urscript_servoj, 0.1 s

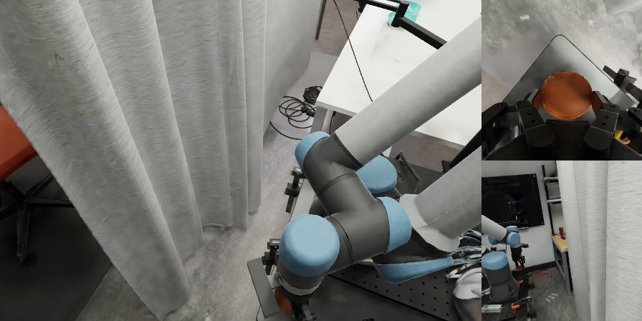R joints -139 -114 157 -130 -90 1, 63 233 66, -4 -4 -100, 64 -77 0, 63. Camera 96 429 734, 24 -58 -78, -92 -38 0
servoj([-2.4222, -1.9877, 2.7421, -2.2705, -1.5716, 0.0205])
rq_move(67)

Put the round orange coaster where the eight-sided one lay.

servoj([-2.3643, -1.9961, 2.7489, -2.2691, -1.5703, 0.0428])
rq_move(97)
